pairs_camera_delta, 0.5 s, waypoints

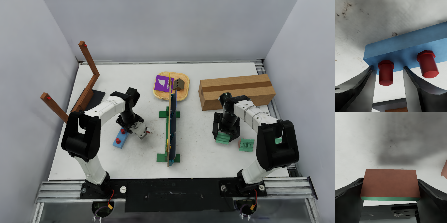R 266 124 979, 2 50 86, 98 16 -12, 64. L -206 61 1036, 1 52 85, -65 65 -39, 40. Camera 959, -2 -51 -86

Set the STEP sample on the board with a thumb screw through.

R: position x=+0 y=+0 z=+0 grip=-42 | L: position x=+0 y=-5 z=+0 rotation rx=+1.2 ry=+0.2 rz=-0.3 grip=-40
